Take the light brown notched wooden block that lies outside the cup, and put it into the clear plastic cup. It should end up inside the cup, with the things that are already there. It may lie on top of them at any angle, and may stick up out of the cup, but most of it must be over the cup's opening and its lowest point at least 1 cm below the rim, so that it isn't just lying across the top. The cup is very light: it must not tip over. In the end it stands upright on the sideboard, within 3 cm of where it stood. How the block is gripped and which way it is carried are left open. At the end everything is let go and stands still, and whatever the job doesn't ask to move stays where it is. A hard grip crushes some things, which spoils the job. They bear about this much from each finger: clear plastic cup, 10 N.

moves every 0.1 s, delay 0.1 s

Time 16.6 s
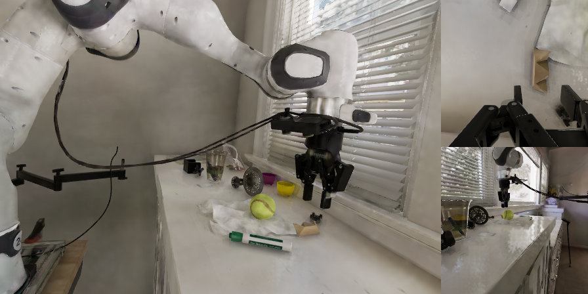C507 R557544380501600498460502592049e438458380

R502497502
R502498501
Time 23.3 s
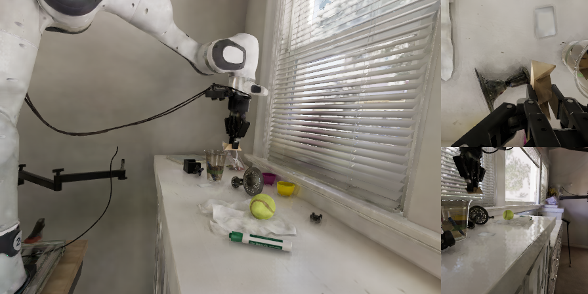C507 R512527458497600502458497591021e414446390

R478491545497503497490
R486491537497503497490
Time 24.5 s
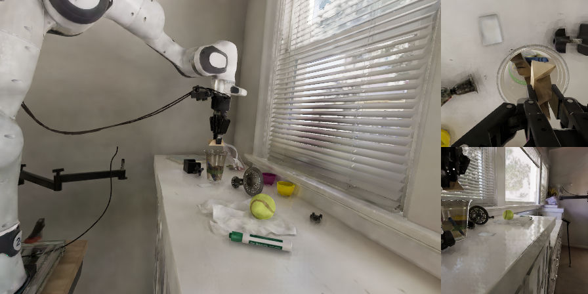C507 R500527477499600501459499591021e412447395

R504494499
R501496499
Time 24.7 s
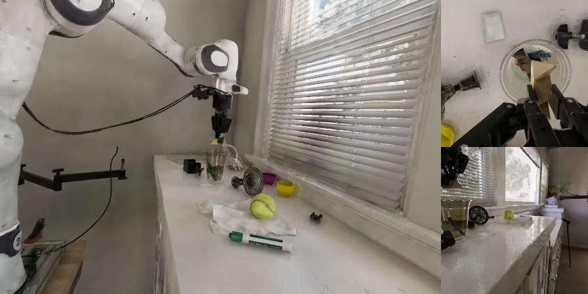C507 R501526477500600500460500591021e413448396

hold
hold
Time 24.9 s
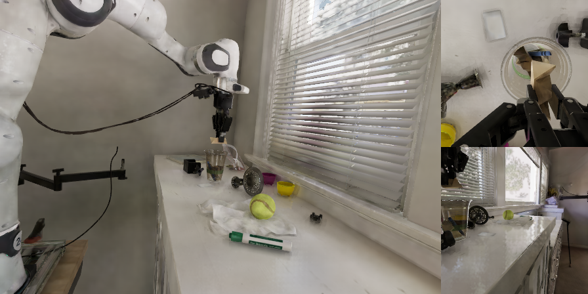C507 R502525477500600499460500592021e413448396

hold
hold
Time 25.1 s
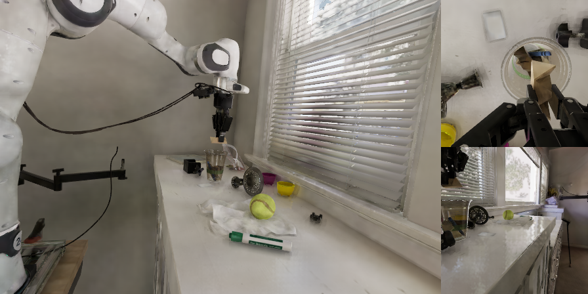C507 R502525477500600499460500592021e413448396

hold
R498512499
R497524499
R497533500
R499535501
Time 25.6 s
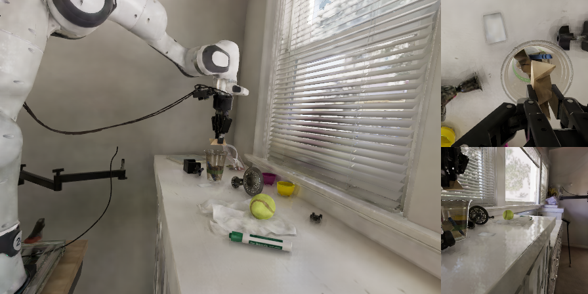C507 R501527476499600498460501592021e414448396

R500531501
R500521501
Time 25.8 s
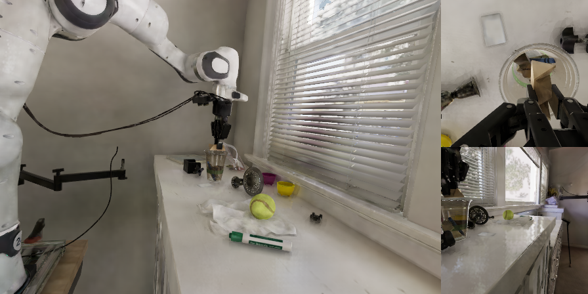C507 R501533476498600498460501592021e414449397

R500516500502500498490
R500513501503500498490
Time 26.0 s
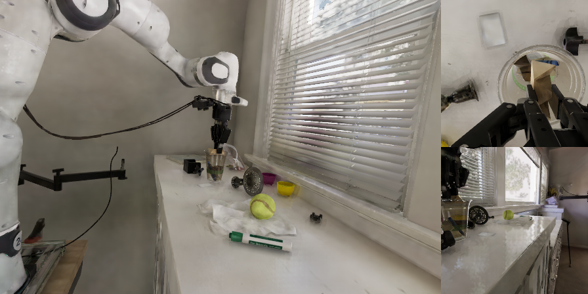C507 R501536476498600497460502592021e415449398

R500513501503500498490
R500513500502500498490
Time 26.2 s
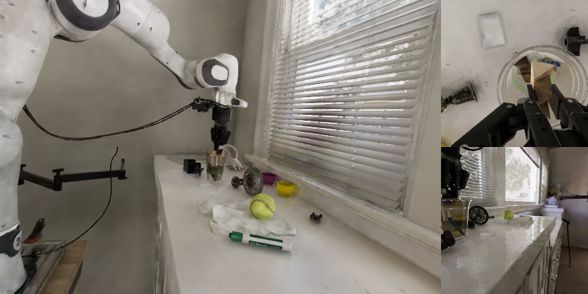C507 R501537476498600498460501592021e415449398

R499513500
R500513501
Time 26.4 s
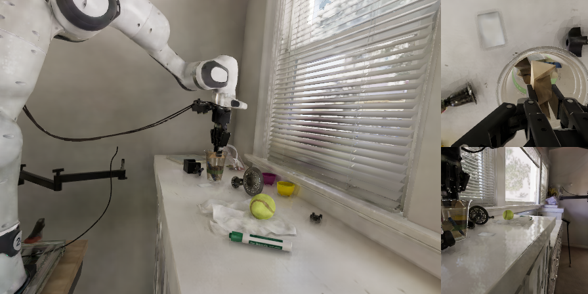C507 R501539476498600498460501592021e415449398

R500513501
R500510501502500498490
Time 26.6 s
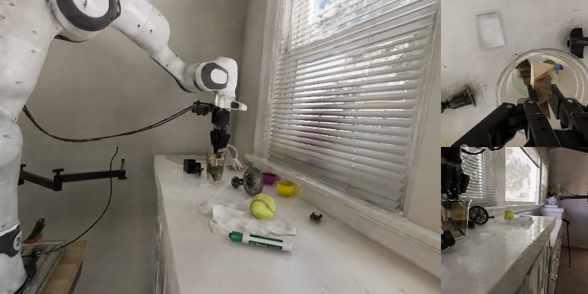C507 R501540476498600498460501592021e415449398

R500507501502500498490
R501504501502500498490
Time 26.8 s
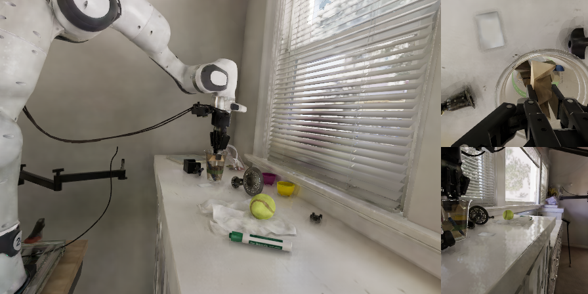C507 R501542476498600498460502591021e415449398

R501503501502500498490
R501503501502500498490
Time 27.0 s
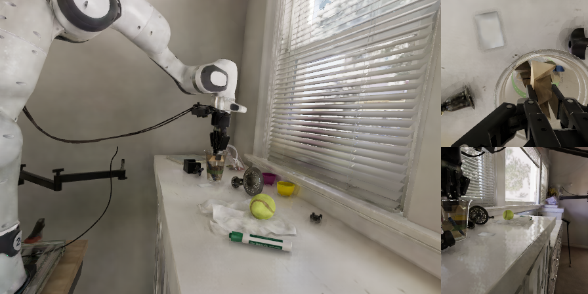C507 R501542476499600498460501591021e415449398

R500503500
R499501499
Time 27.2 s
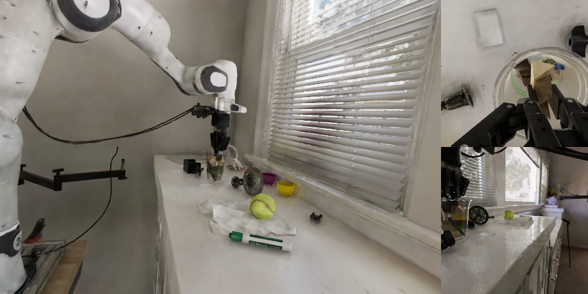C507 R501542477499600499460501591021e415449398

R498499498
R498497498
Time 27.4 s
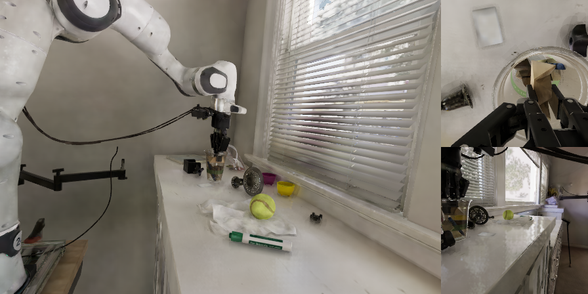C507 R501543477500600499460501592021e415449398

R498497498
R498497499
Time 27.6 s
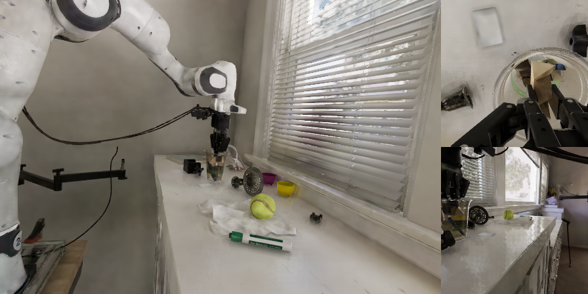C507 R501543477500600499460501592021e415449398

R499499499
hold
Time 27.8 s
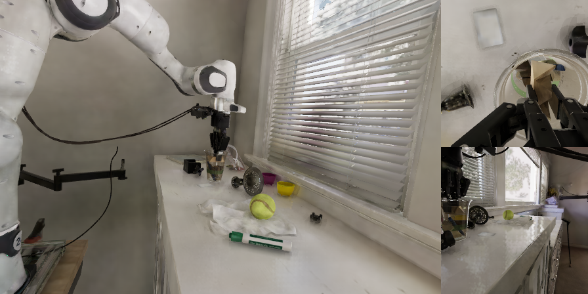C507 R501542476500600499460501592021e414449397

hold
hold
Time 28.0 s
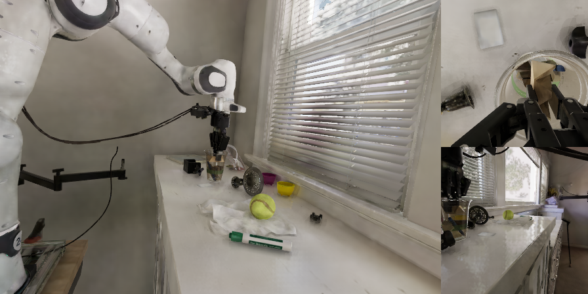C507 R501542476500600499460501592021e414449397

R500501501500500500514
R500500501500500500513
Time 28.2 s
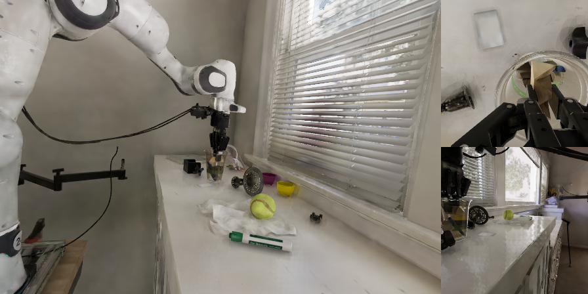C507 R501542476500600499460501592021e414449397

R500500501500500500513
R500500501500500500505
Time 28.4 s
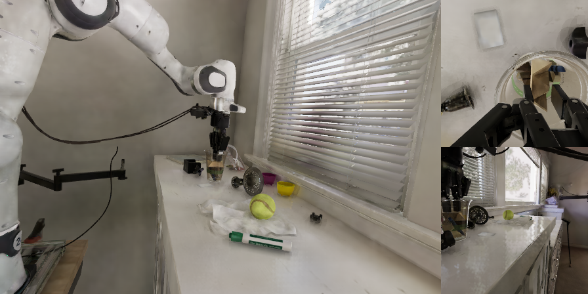C507 R501542476500600499460501592031e414449397

hold
hold
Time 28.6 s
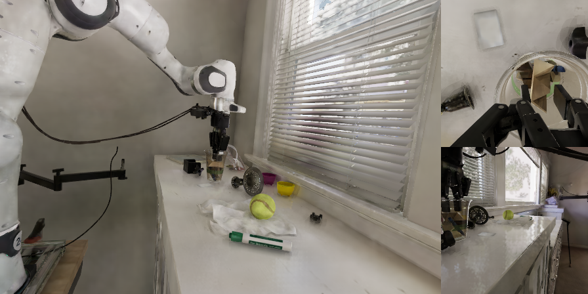C507 R500542476500600499460501592033e414449397

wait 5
R501494500
R501488500
R501469500
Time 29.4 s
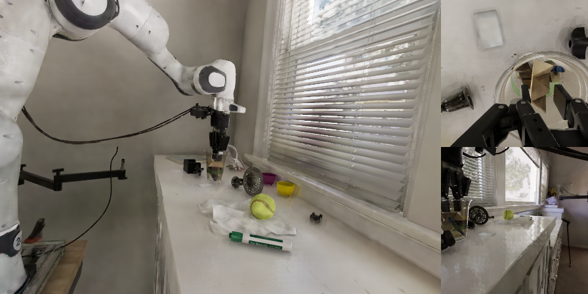C507 R500542476500600500460500591033e414449397

R501453500
R499439498
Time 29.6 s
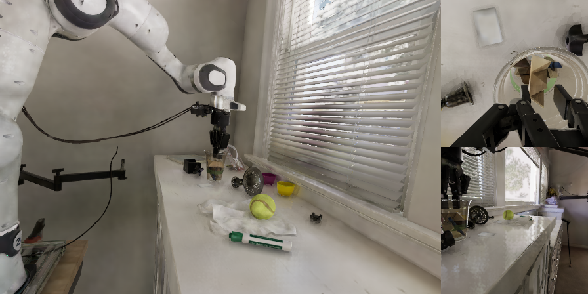C507 R501539477501600500460500591033e414448397

R498432497
R498439496
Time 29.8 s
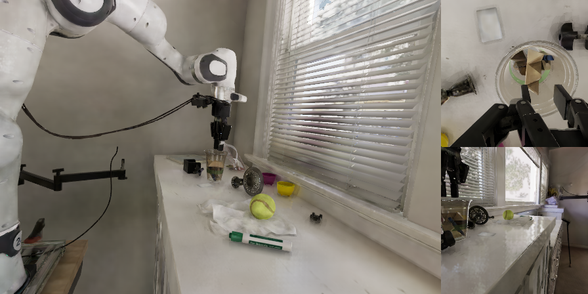C507 R501530477501600501459500591033e413447395

R499448497
R500465497498501502540
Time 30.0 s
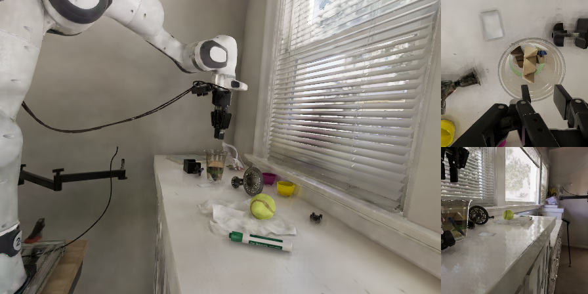C507 R501520477501600502459499591033e412447394

R501477498498501502540
R501488498498500502540
